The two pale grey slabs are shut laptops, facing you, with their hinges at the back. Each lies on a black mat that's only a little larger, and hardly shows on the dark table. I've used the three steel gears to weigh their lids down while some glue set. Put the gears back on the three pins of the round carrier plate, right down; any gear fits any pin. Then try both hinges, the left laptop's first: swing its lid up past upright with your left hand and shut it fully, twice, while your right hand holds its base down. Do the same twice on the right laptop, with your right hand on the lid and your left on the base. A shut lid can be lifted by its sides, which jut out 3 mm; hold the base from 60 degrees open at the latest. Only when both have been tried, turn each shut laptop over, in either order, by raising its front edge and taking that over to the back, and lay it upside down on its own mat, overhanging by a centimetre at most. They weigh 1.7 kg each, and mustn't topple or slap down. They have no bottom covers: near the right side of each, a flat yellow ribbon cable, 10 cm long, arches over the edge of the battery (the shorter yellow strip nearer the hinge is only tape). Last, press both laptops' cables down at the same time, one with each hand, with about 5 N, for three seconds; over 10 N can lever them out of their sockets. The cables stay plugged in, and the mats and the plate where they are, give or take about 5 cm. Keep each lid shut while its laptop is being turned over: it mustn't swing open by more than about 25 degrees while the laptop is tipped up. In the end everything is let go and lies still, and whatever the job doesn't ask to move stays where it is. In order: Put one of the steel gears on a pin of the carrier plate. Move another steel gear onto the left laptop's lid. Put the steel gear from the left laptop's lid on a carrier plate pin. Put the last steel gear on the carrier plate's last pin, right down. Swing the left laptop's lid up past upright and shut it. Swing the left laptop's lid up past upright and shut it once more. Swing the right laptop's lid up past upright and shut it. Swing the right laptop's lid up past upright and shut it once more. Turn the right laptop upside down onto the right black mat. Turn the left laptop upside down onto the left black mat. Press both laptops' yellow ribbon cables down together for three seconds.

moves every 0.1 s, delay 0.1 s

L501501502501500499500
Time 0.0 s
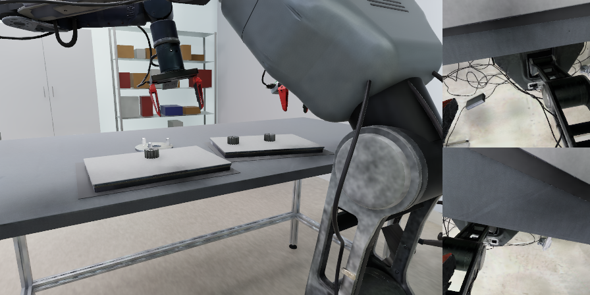C513 R561524480504598482580508560093 L477519423521597487592485535094

L503504507503500497500
L505507515507501495500
L505511522510501494500
L503514529513500493500
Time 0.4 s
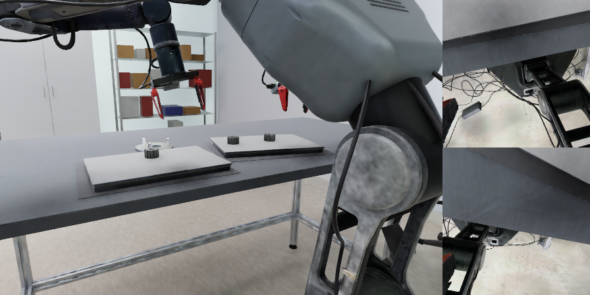C513 R561524480504598482580508560093 L478521427525597494592478532094

L500517532515501493500
L494519535517501495500
L488520535519502497500
L482521534521503500500
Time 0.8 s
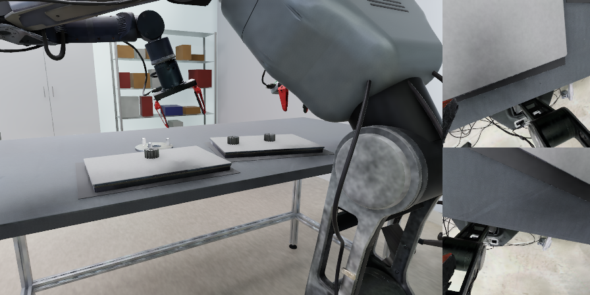C513 R561524480504598482580508560093 L478528442533593517591464521094

L475521530521503504500
L470522524520504507500
L467521518519506510500
L466521512517507512500
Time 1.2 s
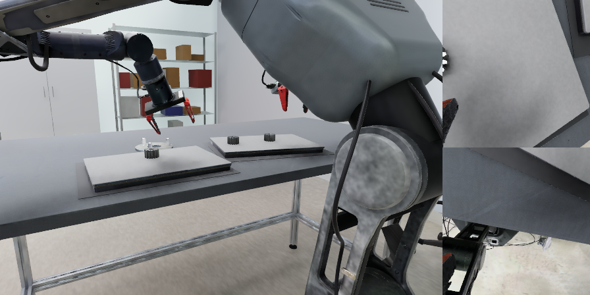C513 R561524480504598482580508560093 L468535454529586543595467502094

L466519507515507513500
L469517502512507514500
L472514498510508514500
L479512497508507512500
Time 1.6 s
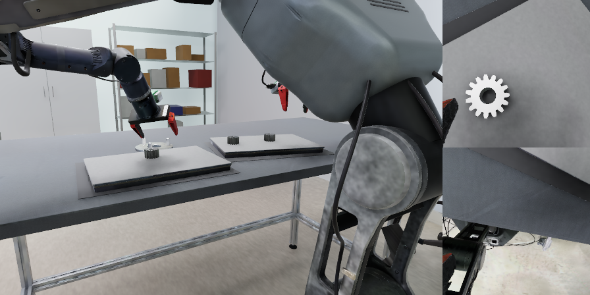C513 R561524480504598482580508560093 L455541458518579558598488485094

L484509496505505509500
L491506497502504505500
L496503499
hold
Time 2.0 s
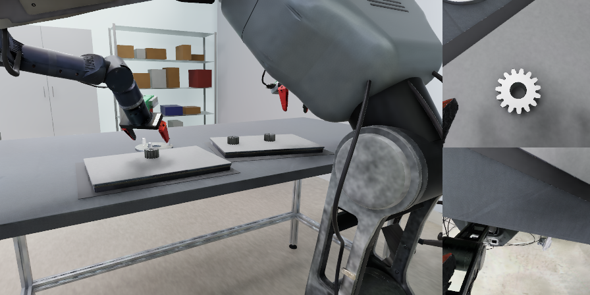C513 R561524480504598482580508560093 L450544457514577562598500478094

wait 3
R498501501500500501500
R493504503500500504500
R487509506500500509500
R483514510501500512500
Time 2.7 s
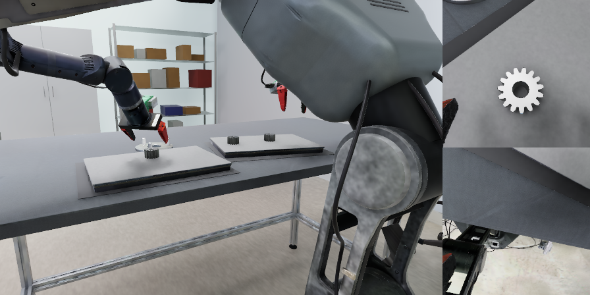C513 R559524481499599483578511561093 L449544457514577562598500478094

R481517515502500514500
R480519519504500516500
R482520525506499517500
R486521530509498517500
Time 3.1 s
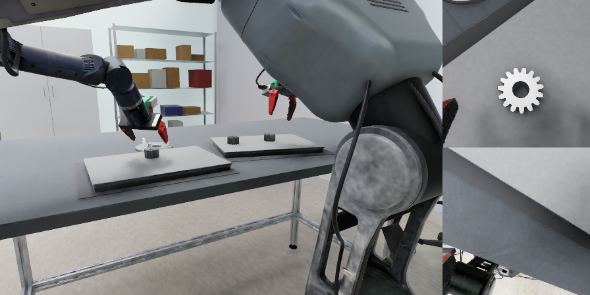C513 R549530488477597488572525565093 L449544457514577562598500478094

R492521534512497516500
R499521535514495514500
R505520536516494512500
R510518535518494509500
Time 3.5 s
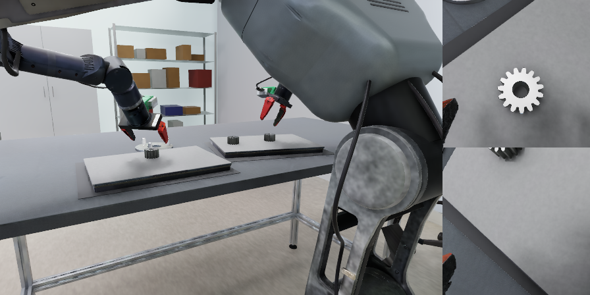C513 R543536501454589503558528577093 L449544457514577562598500478094

R515517531518493506500
R517515525518492504500
R519513521516492503500
R518511515513493501500
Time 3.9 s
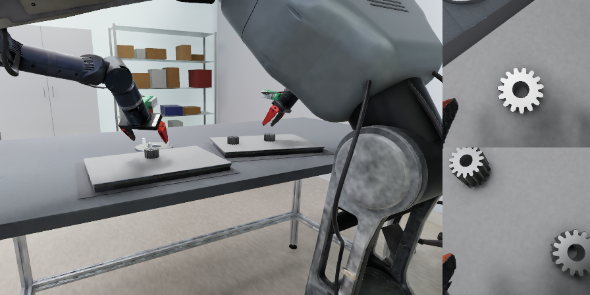C513 R545540513442580519544511589093 L449544457514577562598500478094

R516509512510495500500
R511506506506497499500
R507504503
R503502501
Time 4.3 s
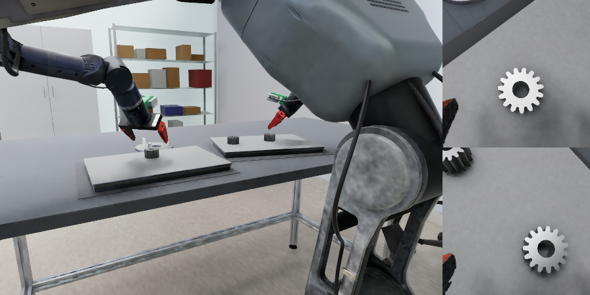C513 R549542517440576524538500593093 L449544457514577562598500478094

R502502501
R502501501
R502501501
hold
hold
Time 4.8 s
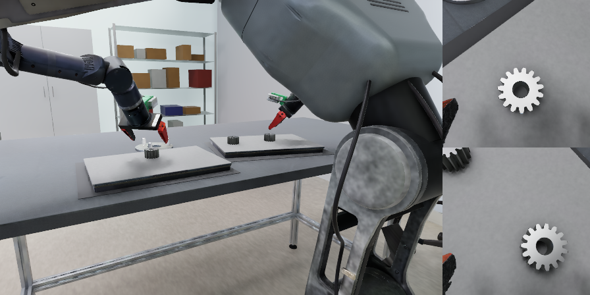C513 R550543517441577524538500593093 L449544457514577562598500478094

hold
R499505505500501500479 L501504503500500500478
R499508509500502500479 L501507507501500499478
R497510510499503501489 L502509510501500499488
R495510509 L502510510
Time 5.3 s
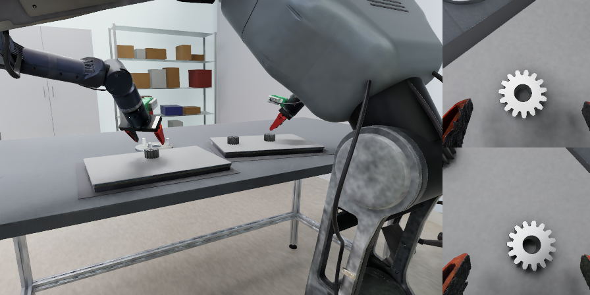C513 R551545520442577526540499592074 L449546458514577563598500478073

R496507506 L503507507
R495509503500500500493 L503509506500500500493
R493512500500500500493 L502512506500500500493
R493511498 L502510504
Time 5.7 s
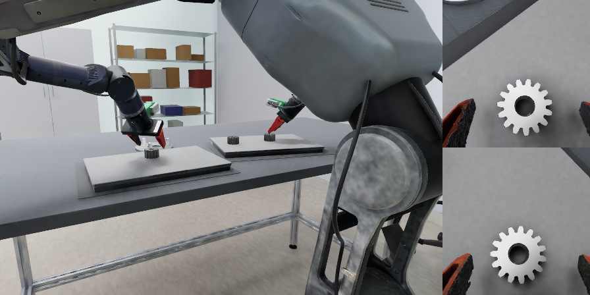C513 R550548523442577527542499591069 L449549461514577563597501478068

R493511498499500501493 L503510504500499499494
R493513499499500501494 L502512505500499499494
R493514499 L503514505
R494510497499499501493 L502509503500500499493
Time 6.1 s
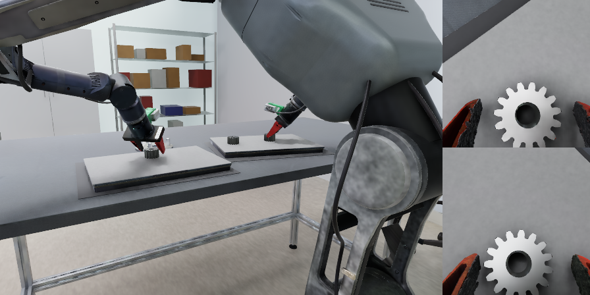C513 R549553524442577528542499591062 L450554462514577563598500478061

R496505497499500500493 L502505501500500499493
R497502498499500500470 L501502500500500500470
R497500498499500501473 L501501500500500500473
R498500499500500501485 L502500500500500500485
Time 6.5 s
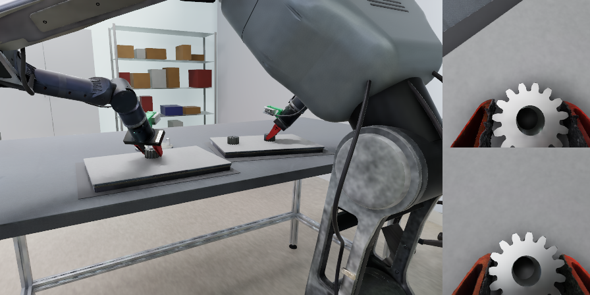C513 R548555523442577527542500591043 L450556463514577563598501478042

R498500500500500500488 L502500500500500499487
R498501499500500500488 L502500500500500499487
R498500500500500500488 L502500500500500499487
R497486499501499502490 L502489500502501500490
R497472498503498504490 L502479500504501500490
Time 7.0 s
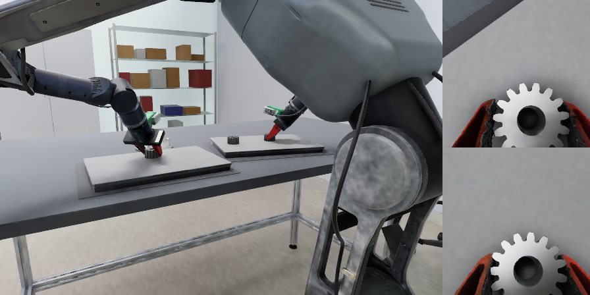C513 R548555523442577527542500591042 L450556463514577563598501478042

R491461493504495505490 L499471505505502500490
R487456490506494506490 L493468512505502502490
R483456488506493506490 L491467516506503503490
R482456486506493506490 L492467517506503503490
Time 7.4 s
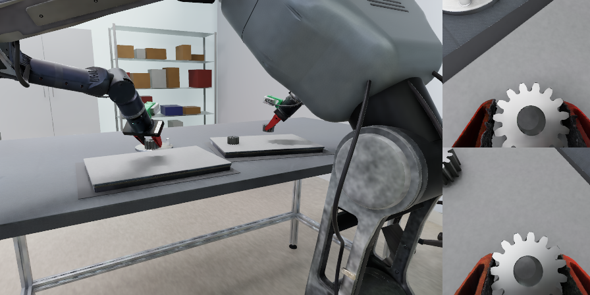C513 R545543519437573527537498593042 L449548464515574565597501476042

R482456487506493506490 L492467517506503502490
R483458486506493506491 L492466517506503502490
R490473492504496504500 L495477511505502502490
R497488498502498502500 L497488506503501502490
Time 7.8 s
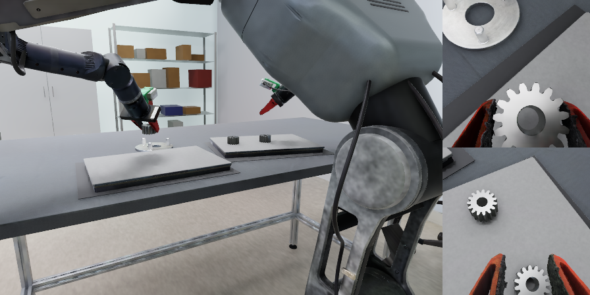C513 R538529514429566525529494596030 L447538470515571569596505474042

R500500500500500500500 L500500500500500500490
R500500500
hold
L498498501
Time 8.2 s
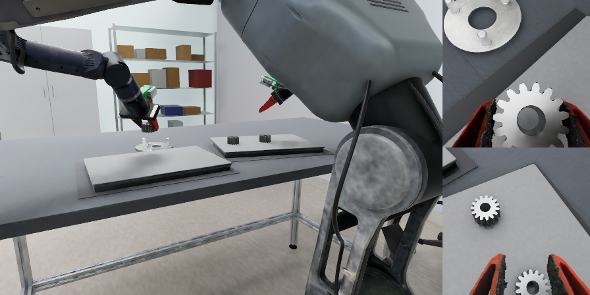C513 R538528514429566525528494596029 L446537470515571569596505473042

L498497501
R502504500499500499521 L499498501
R504510501499501498521 L499498502
R505514502498501497512 L499498502
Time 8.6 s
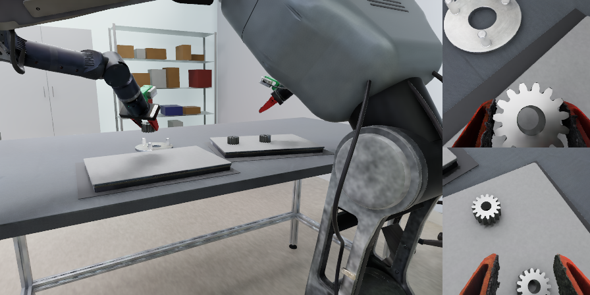C513 R538528514429566525528494596043 L446537470515571569596505473042

R505516502497501497500
R505516502497501497500
R505516501498501497500
R504514501498501498500
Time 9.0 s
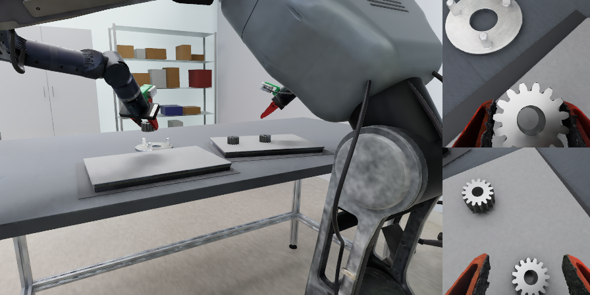C513 R540534515432570524530496595049 L446537470515570569596505473042

R504514500498501498523
R504515501497501497523
R504516501497501497513
R504515502498501498500
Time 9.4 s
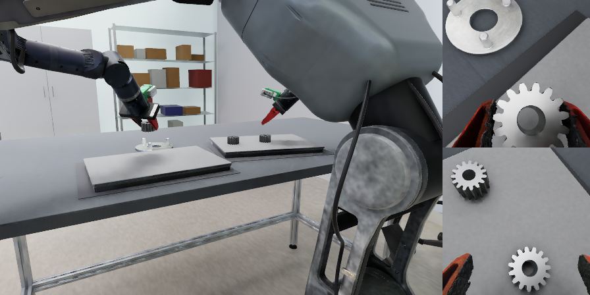C513 R542539516435573523532497595071 L446537470515570569596505473042

R504515500498501498500
R504514500498501497500
R503512500498501498500
R502510500498500498500
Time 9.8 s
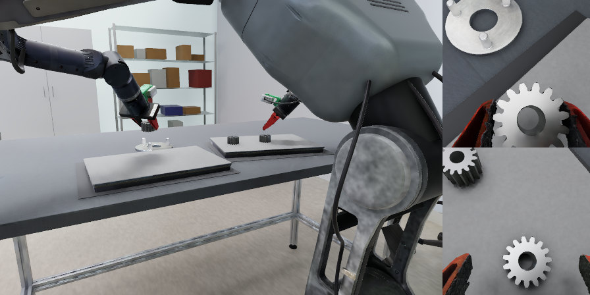C513 R544544516438575523533499594072 L446537470515570569596505473042

R501510501499500499494
R498509500499500500494
R497508499
R497507499
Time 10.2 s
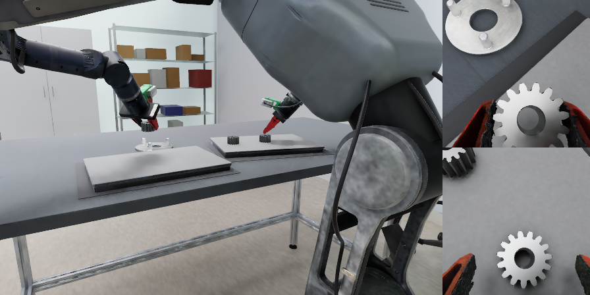C513 R544547517439576522533500594067 L446537470515570569596505473042

R497507500
R498505500
R498504499500500500494
R498504499500500500494
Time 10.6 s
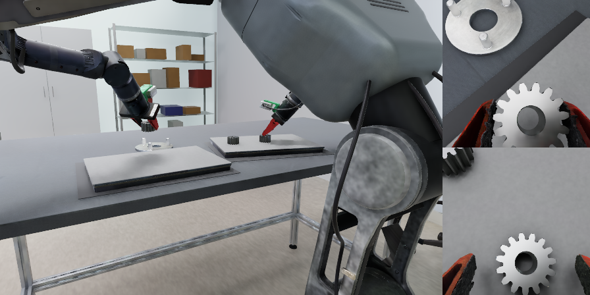C513 R543549517439576522533500594066 L446537470515570569596505473042

R498505500
R498505500
R499505500
R499504499
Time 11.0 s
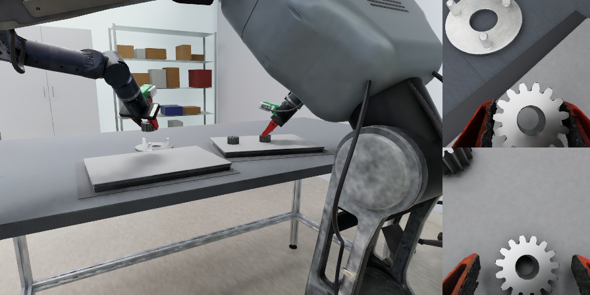C513 R543550517439576522533500594062 L446537470515570569596505473042

R499504500
R498503500
R498504500
R499503499
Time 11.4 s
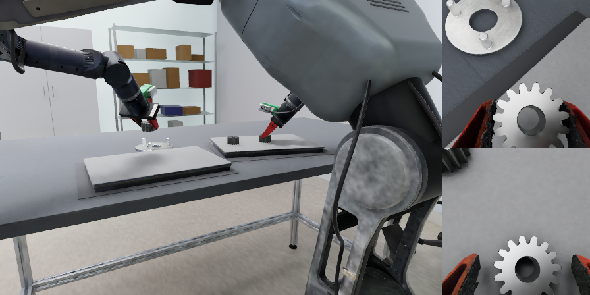C513 R542552518440577522533500594062 L446537470515570569596505473042

R499504499
R499504499
R498504500
R498502499
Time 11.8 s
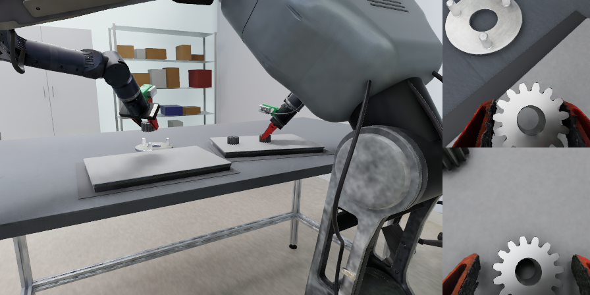C513 R542553518440577522533500594062 L446537470515570569596505473042

R499502499500500500493
R500503499500500500493
R500503499
R500502500
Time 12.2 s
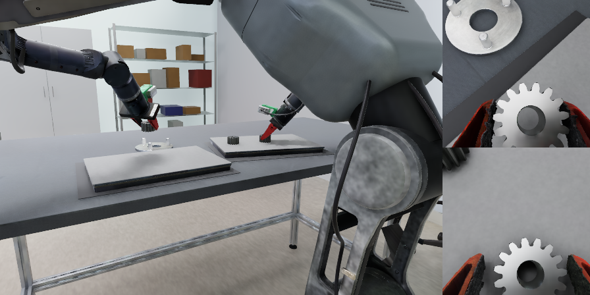C513 R542553517439577522533499594056 L446537470515570569596505473042

hold
hold
hold
R499501500500500501473
R500501499500500501473
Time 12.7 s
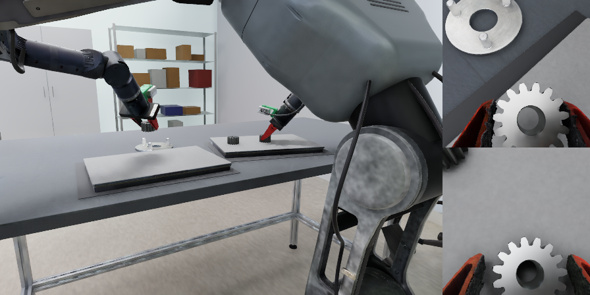C513 R542554518439576522534499594050 L446537470515570569596505473042

R501501499500500500485
R501501498499500500487
R500500499499500500487
R500500498499500500487
R499484497501498502490
R497467495503497504490
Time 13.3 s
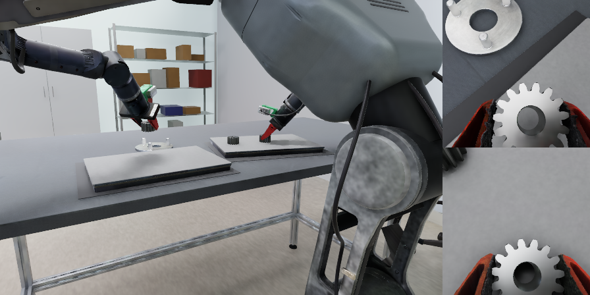C513 R542554518439576522533500594042 L446537470515570569596505473042

R490454491506494506490
R484449492508493507490
R480449489508492508490
R479449488509492508490
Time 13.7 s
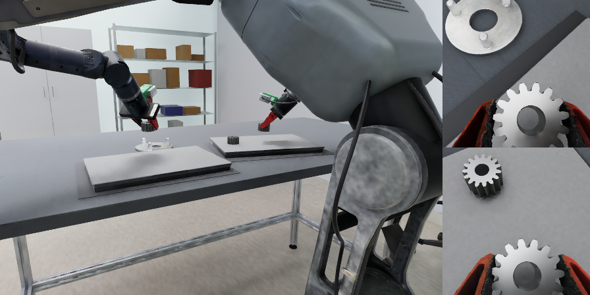C513 R539540512433572520527498596042 L446537470515570569596505473042

R486466495507495505490
R493482501504498503490
R497492504
R497494503
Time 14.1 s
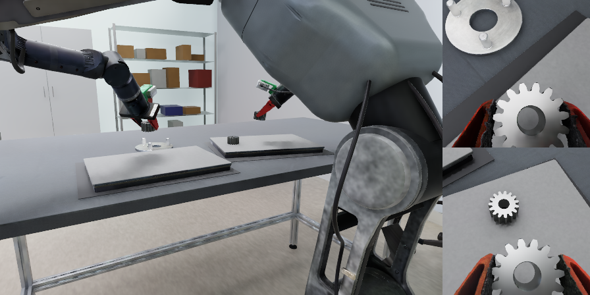C513 R535531509429568520522495597042 L446537470515570569596505473042

R497493503
R498494503
R498495502
R499497501
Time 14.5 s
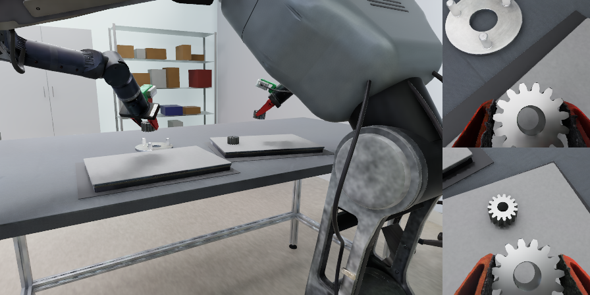C513 R535530509428567520522494597042 L446537470515570569596505473042

R499498501
hold
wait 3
L498504504
L492513515497500500490
